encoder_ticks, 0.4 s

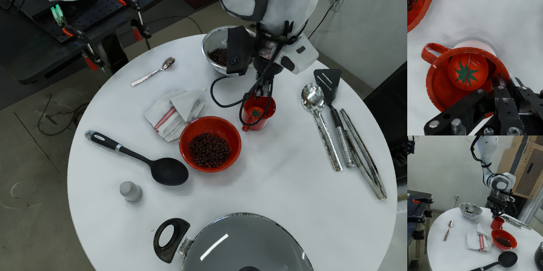R joints 12 53 -3 -92 4 146 -29, 672 105 73, 1 0 -100, -60 80 -1, 4. Camera 812 -285 579, -30 34 -89, 75 67 0
2181,2656,2011,1004,2092,3709,1713,4

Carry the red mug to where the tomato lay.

2183,2611,2009,978,2087,3685,1717,0
